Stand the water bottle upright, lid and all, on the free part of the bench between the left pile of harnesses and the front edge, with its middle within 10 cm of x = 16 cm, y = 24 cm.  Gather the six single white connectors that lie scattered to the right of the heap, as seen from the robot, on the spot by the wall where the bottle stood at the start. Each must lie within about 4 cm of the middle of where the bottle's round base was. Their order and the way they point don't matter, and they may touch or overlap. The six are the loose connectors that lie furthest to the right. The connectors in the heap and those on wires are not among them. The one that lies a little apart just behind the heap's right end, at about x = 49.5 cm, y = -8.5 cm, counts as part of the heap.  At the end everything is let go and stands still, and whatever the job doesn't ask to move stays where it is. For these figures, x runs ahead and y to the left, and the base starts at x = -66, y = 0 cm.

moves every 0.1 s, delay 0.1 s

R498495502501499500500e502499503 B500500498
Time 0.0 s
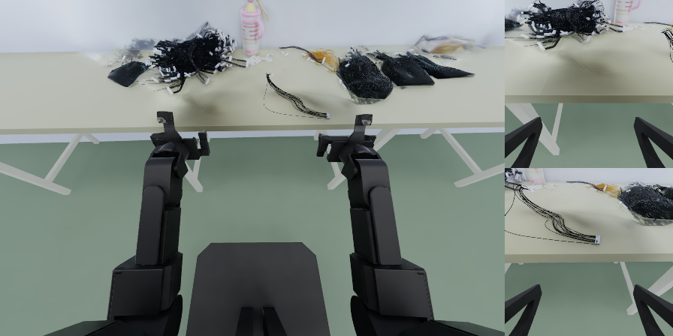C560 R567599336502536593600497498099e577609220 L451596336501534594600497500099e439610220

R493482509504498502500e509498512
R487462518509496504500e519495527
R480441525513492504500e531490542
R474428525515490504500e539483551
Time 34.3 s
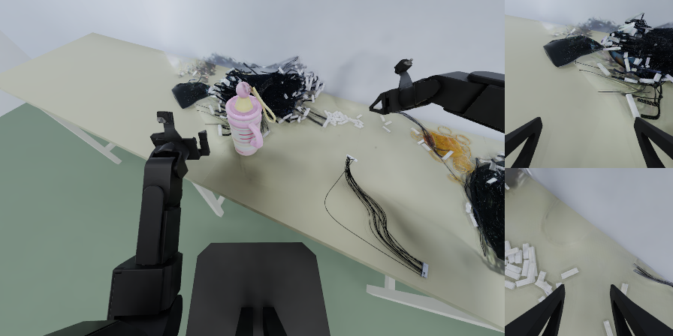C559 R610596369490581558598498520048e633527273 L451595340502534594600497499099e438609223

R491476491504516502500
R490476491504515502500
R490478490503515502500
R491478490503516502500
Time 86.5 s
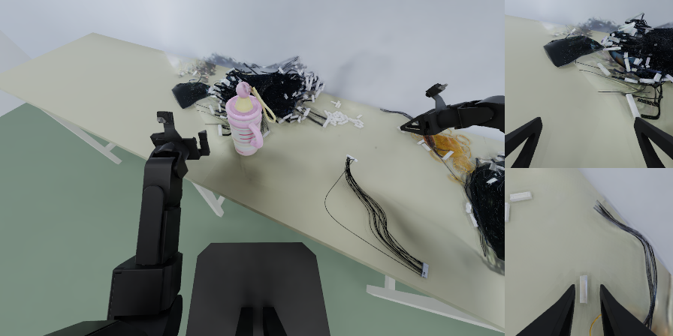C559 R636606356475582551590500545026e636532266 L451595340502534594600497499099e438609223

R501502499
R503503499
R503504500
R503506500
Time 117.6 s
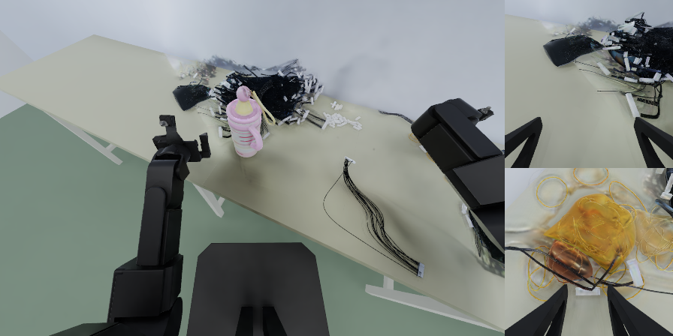C560 R655610334550586512524500403042e632567261 L458599338501534594600497499099e445610221

R497510500
R498508500e494510499
R498505499e495508499
R498505499500500501495
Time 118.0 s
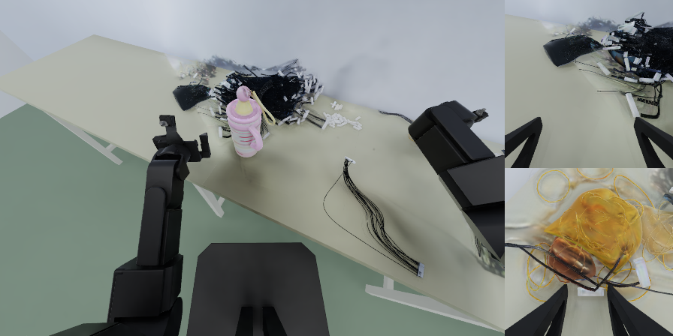C560 R655612335550586513524501403042e630569261 L458599338502534594600497499099e445610221

R499503499499500501495
R498503499499500501495
R498503500500500501495
R499502500500500501495
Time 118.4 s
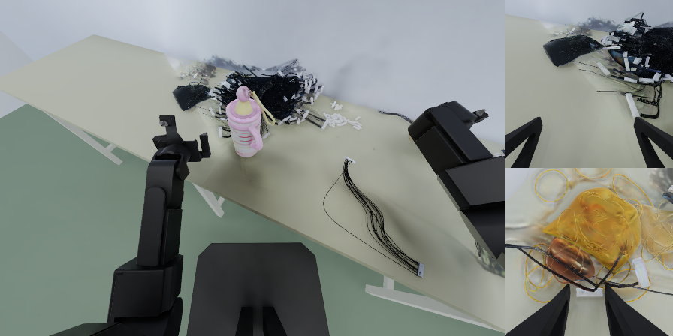C560 R655612335550586513524501403036e630570261 L458599338502534594600497499099e445610221

R498503500499500501495
R498503500499500501495
R499502500500500501495
R499502500500500500495
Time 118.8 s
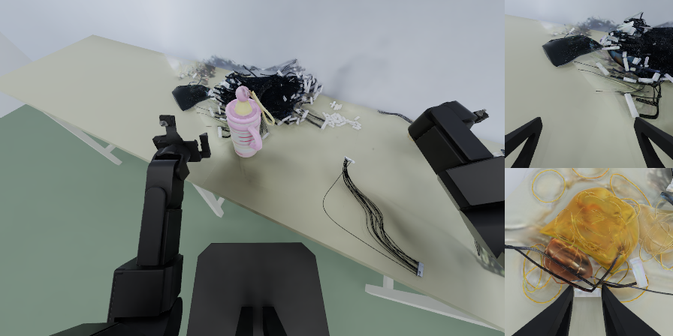C560 R655612334549586513523501403029e630570261 L458599338502534594600497499099e445610221

R499503500500500500495
R499503500500500500495
R498503500500500501495
R498503500499500501495
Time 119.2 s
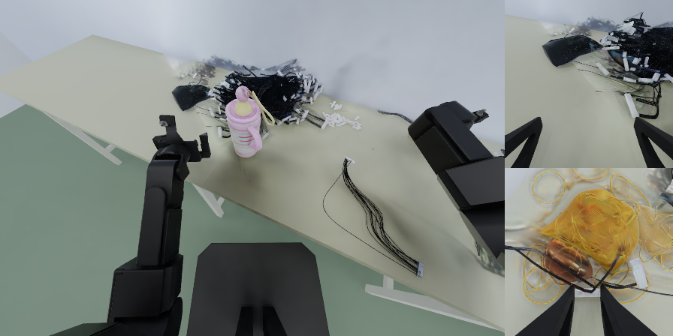C560 R655612335550586513523501403027e630570261 L458599338502534594600497499099e445610221

R498503500499499501508
R499502500
R499502500
R499502500
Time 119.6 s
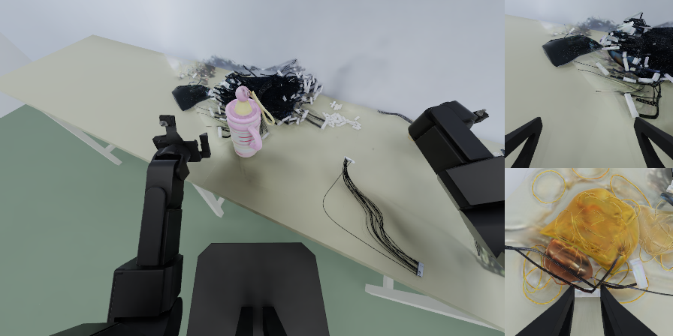C560 R655612335549586513523501403027e630570261 L458599338502534594600497499099e445610221

R499502500
R499502500
R499502500
R499502500
R494501498
R489499496
R490488498
R496476500
R493472511502496496500
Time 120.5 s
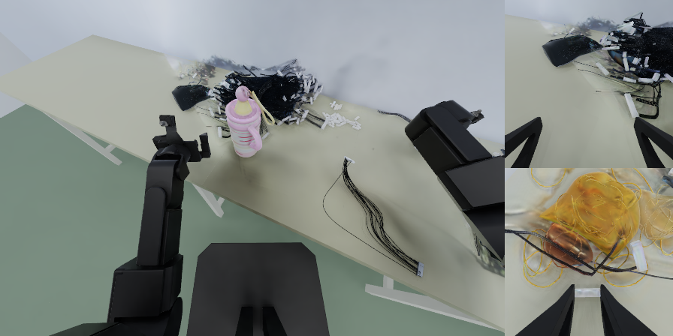C560 R650612333546588511524499403027e630568262 L458599338501534594600497499099e445610221

R489470524504493494500
R485478524504493497500
R483486524504492496500
R476493528503491497500
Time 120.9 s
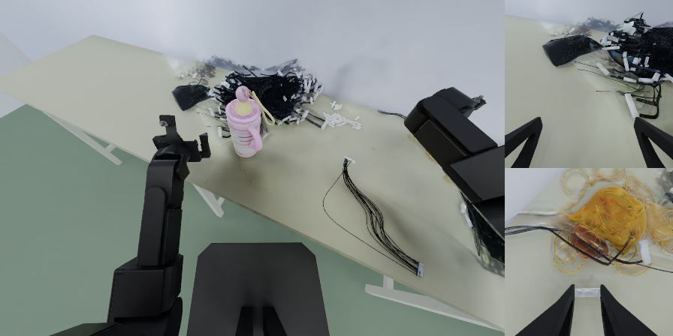C560 R647605339549586515530500405027e631564266 L458599338502534594600497499099e445610221

R467496532503489498500
R470494533504490497500
R475494530503492497500
R476494530502492497500
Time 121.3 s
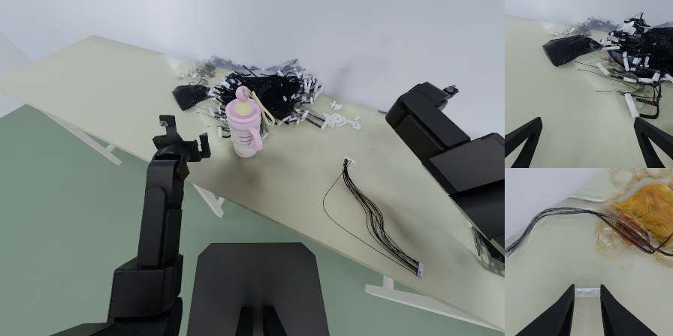C560 R636604350549584524543501410027e625566272 L458599338502534594600497499099e445610221

R475493531503491497500
R475494529503491497500
R474495529503492497500
R474494530503492497500
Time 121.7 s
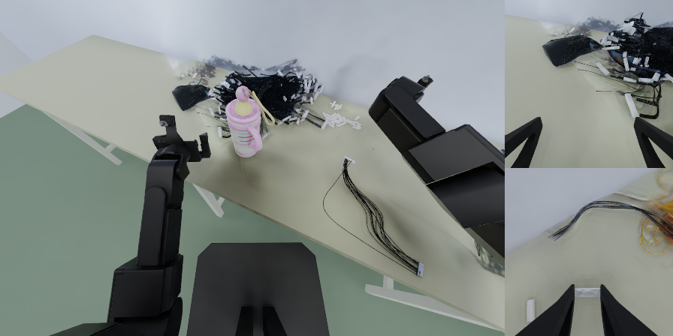C560 R625604361548581532554501416027e618568278 L458599338502534594600497499099e445610221

R474494530503491497500
R475494529503491497500
R476495528502492498500
R474495529502492498500
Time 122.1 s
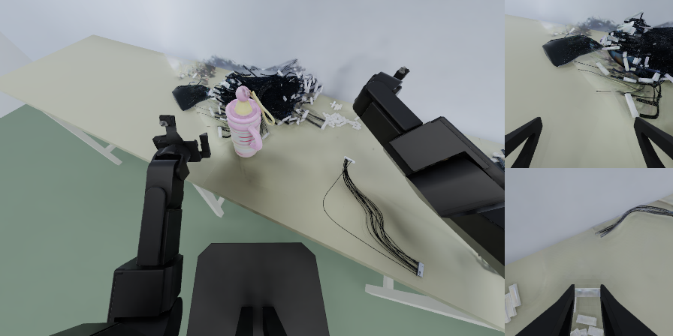C560 R615604372547578541565501424027e611569284 L458599338502534594600497499099e446610221

R474494530503492498500
R474495529502492498500
R477495526502493498500
R481495523502494498500
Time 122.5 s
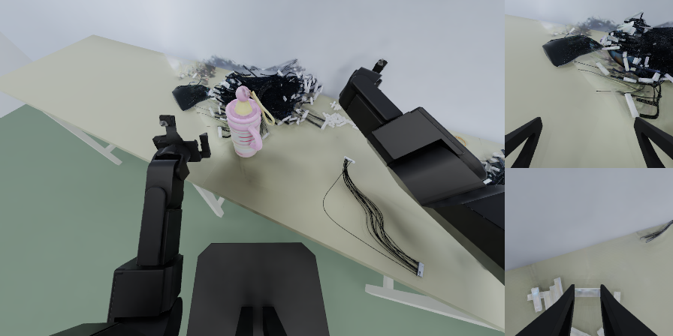C560 R605603383543576548574501433027e603568290 L458599338502534594600497499099e446610221

R490496514501496499500
R494501510501498499500
R496503510502498499500
R492506510
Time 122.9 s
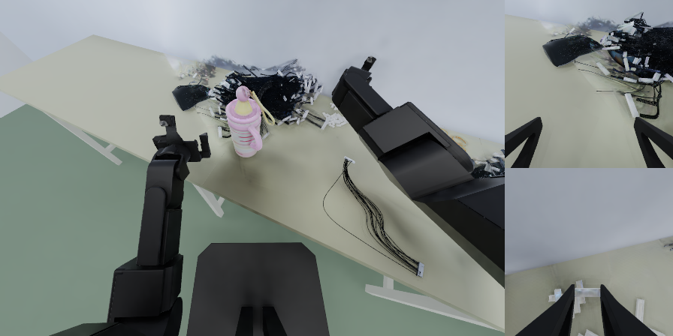C560 R600605388542575552578499437027e599567293 L458599338502534594600497499099e446610221

R494501507
R499500504
R503499504
R502502503
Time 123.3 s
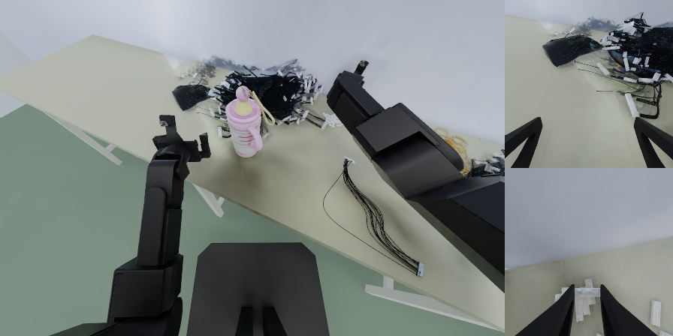C560 R598608389542575552579499438027e596568294 L458599338502534594600497499099e446610221

R500503503
R499504502
R499504502
R500502502
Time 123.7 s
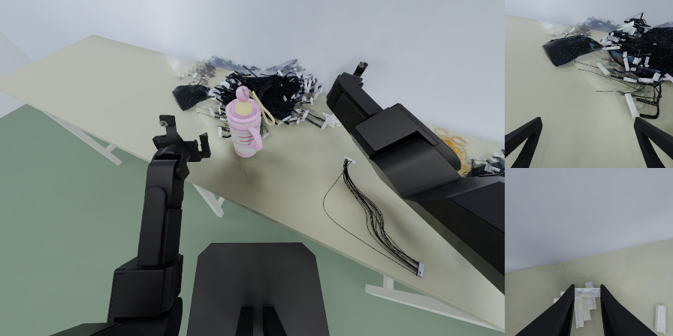C560 R598609390542574553579500438027e596568294 L458599338502534594600497499099e446610221

hold
hold
hold
hold
hold
